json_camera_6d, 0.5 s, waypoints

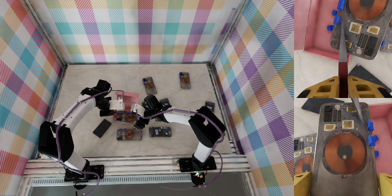R -68 122 963, -75 28 60, 16 -81 57, 72. L -203 77 931, 20 38 90, 13 90 -41, 9. Camera 965, 2 -52 -86
{"right": {"position": [-0.068, 0.122, 0.963], "rotation": [-0.643, -0.521, -0.561, 0.159, -0.808, 0.568], "gripper": 0.072}, "left": {"position": [-0.203, 0.077, 0.931], "rotation": [0.971, -0.198, -0.136, 0.127, 0.904, -0.408], "gripper": 0.009}}

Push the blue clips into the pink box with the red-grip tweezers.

{"right": {"position": [-0.067, 0.123, 0.963], "rotation": [-0.643, -0.519, -0.563, 0.158, -0.809, 0.566], "gripper": 0.055}, "left": {"position": [-0.198, 0.071, 0.938], "rotation": [0.971, -0.196, -0.135, 0.125, 0.903, -0.410], "gripper": 0.000}}
